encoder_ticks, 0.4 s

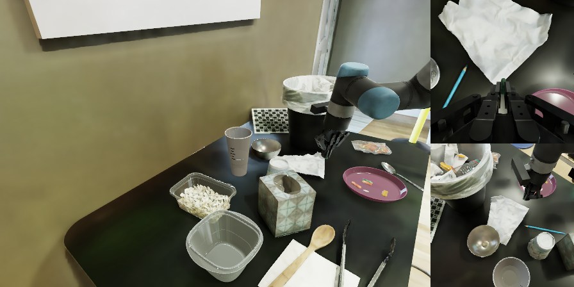R joints -219 -72 128 -152 -88 -14, 462 -191 109, 11 -5 -99, -41 -91 0, 6. Camera 207 598 553, 63 -62 -47, -71 -70 -4
-444,1225,3504,314,1047,1884,6

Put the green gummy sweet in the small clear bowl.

-307,1392,3230,351,1037,2085,0
